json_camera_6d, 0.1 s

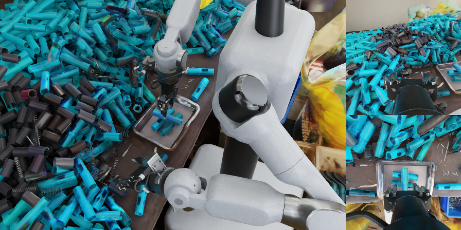R -19 -12 1466, -1 63 78, 46 -69 56, 50. L -157 171 1223, -62 -6 78, 65 -60 47, 88. Camera 1217, 0 -63 -78
{"right": {"position": [-0.019, -0.012, 1.466], "rotation": [-0.890, -0.360, 0.281, 0.456, -0.692, 0.559], "gripper": 0.050}, "left": {"position": [-0.157, 0.171, 1.223], "rotation": [-0.447, -0.796, -0.408, 0.647, -0.602, 0.467], "gripper": 0.088}}

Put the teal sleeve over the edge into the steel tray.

{"right": {"position": [-0.028, -0.003, 1.487], "rotation": [-0.886, -0.355, 0.297, 0.463, -0.691, 0.555], "gripper": 0.050}, "left": {"position": [-0.157, 0.171, 1.223], "rotation": [-0.447, -0.796, -0.408, 0.647, -0.602, 0.467], "gripper": 0.088}}
